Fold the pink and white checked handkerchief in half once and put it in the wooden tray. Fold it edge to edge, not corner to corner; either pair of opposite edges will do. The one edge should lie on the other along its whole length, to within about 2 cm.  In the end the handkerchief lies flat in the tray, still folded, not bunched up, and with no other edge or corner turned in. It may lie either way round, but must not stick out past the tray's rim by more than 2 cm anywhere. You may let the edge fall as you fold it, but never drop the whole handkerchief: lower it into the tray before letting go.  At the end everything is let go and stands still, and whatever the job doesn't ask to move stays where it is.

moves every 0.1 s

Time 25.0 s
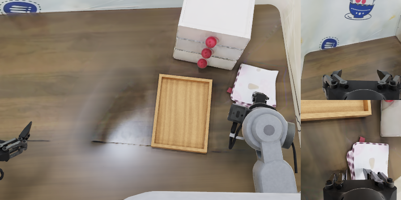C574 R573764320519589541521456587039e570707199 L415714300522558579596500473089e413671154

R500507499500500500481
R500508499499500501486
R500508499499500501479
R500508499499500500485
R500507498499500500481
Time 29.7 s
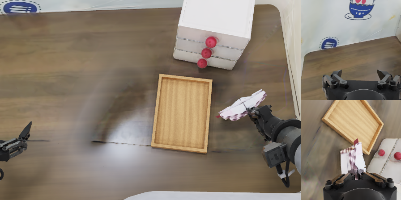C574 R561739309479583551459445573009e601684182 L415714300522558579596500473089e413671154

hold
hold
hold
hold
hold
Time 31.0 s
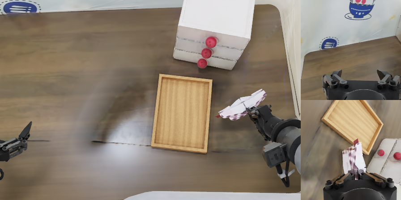C574 R561739309479583551459445572009e602684182 L415714300522558579596500473089e413671154

R495500500500493500492
R490500500501485500492
R488504501500483499492
R489509501499484499492
R481508503498484499492
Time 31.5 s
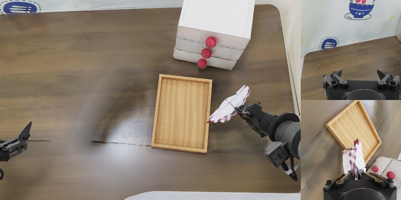C574 R552738310465582545441444557009e608681189 L415714300522558579596500473089e413671154

R479508504497484498492
R473508505498483498492
R472510506499484499492
R483509504499491499492e508500523
R484511505499495499492e501505521
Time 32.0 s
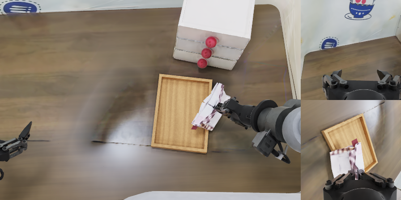C574 R538740311457583534427445541009e613683204 L415714300522558579596500473089e413671154

R476516504498493498492
R479514504498494498492
R477514505500497500492
R474519505500499502492e469529503
R477517501498499503492e468527498
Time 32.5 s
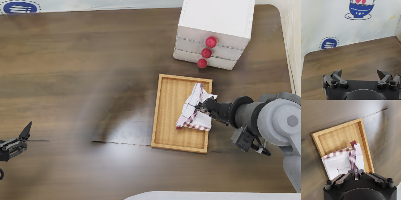C574 R526746312455584530423446534009e606691210 L415714300522558579596500473089e413671154

R478517503499501504492
R480519504501501504492
R479520500500501505492
R488516498498501503492e480512493
R491515498498501502492e480512493
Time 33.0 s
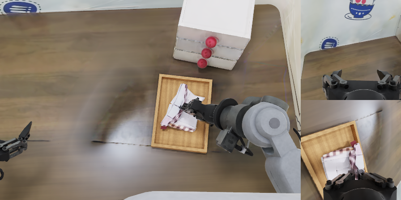C574 R516752314450580532426441533009e596698208 L415714300522558579596500473089e413671154

R492513501499501502492
R492513499499501502492
R494513498499501502492
R495512497
R496513497498501501492e489505495
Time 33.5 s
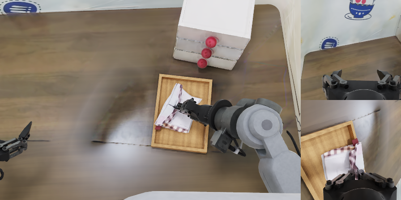C574 R512754315447578533428438532009e592700207 L415714300522558579596500473089e413671154

R495511498499500502492e489505495
R497510499
R503510499
R505510498
R505509498
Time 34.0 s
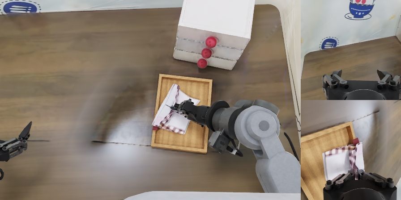C574 R511756315445577533430436532009e590701206 L415714300522558579596500473089e413671154

R504509498
R504508498
R504507498
R504507498
R504507499
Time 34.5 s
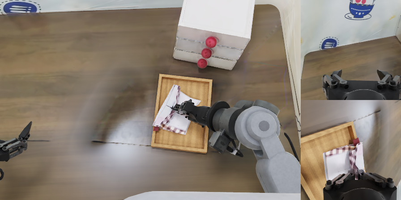C574 R511757314446577533429437532009e590701206 L415714300522558579596500473089e413671154

R502505499
R501502499
hold
hold
hold
hold
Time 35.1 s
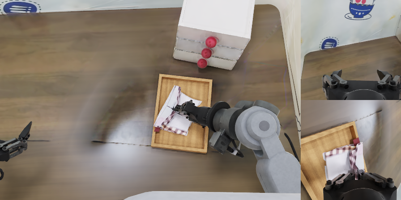C574 R512758314446578532429437533009e590701206 L415714300522558579596500473089e413671154

R512497498498501496492
R524492497497501493492
R529484500499500493492
R533484501500500492492
R534492500499500491492
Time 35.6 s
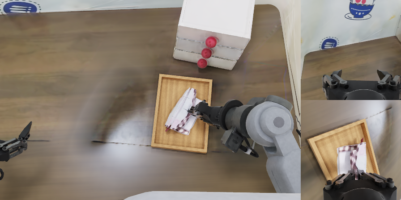C574 R525756312456585528423448538009e595699207 L415714300522558579596500473089e413671154

R531497499499499493492
R521499500500499495492
R516504500500500495492
R501507500499500496492e504498507
R492509500499499497492e499503509
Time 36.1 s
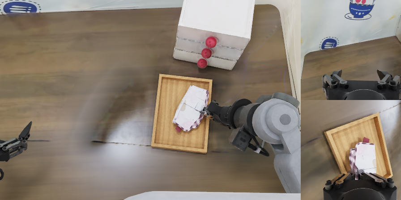C574 R532758312463589526419455539009e599696208 L415714300522558579596500473089e413671154

R492506501
R492504501
R491504501
R491504501
R492504501
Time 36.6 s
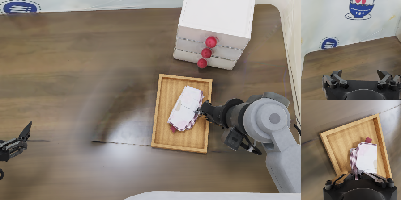C574 R528760312464590526419456538009e596698210 L415714300522558579596500473089e413671154

R494503501e489506500
R493503501e488507499
R492502501
R494502500
R496502500
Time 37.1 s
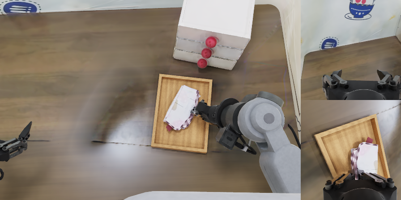C574 R526761313464589526419456538009e593700210 L415714300522558579596500473089e413671154

R498502500
hold
hold
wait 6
R500499499500500500514
R500498500500500500513
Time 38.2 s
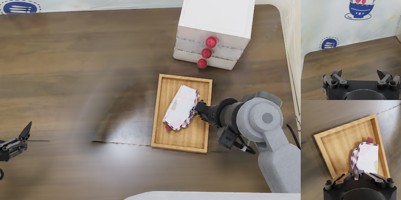C574 R525761313464590526418456538013e593701211 L415714300522558579596500473089e413671154

R500496500500500500520
R499493500500500500514
R500489501501500500512
R499485502502500501506
R502476502502501501516
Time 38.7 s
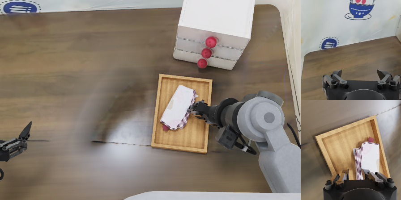C574 R526759312465590525419457539035e593700211 L415714300522558579596500473089e413671154

R505470502501503500514
R509463503502507500529
R511458503503510500522e513492498
R512460501503511500531e513491497
R513463500503510500521
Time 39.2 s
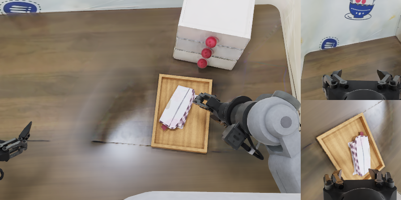C574 R532745312470590530426458553075e597698210 L415714300522558579596500473089e413671154

R508471500502508501519
R504478501502505501510
R500486501502502500506e508495502
R498491501e508495502
R497493501
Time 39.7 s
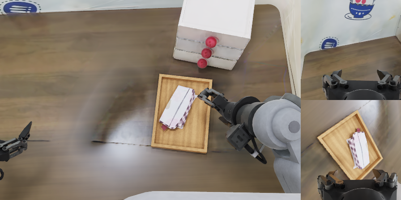C574 R535740311473590533430458558089e599697210 L415714300522558579596500473089e413671154

R496493502
R496493502
R497493502
R498495501
R499496501
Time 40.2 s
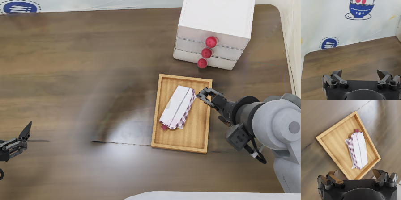C574 R534738312472590534430457557089e599697210 L415714300522558579596500473089e413671154

R500498500
R500499500
hold
hold
hold
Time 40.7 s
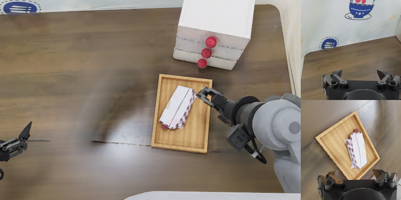C574 R534738312472590534430457557089e599697210 L415714300522558579596500473089e413671154

hold
hold
hold
hold
hold
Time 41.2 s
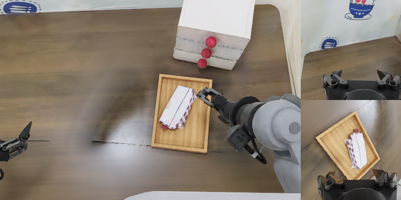C574 R534738312472590534430457557089e599697210 L415714300522558579596500473089e413671154

hold
hold
hold
hold
hold
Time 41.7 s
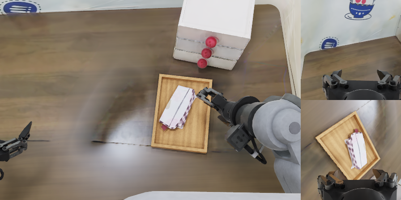C574 R534738312472590534430457557089e599697210 L415714300522558579596500473089e413671154

done
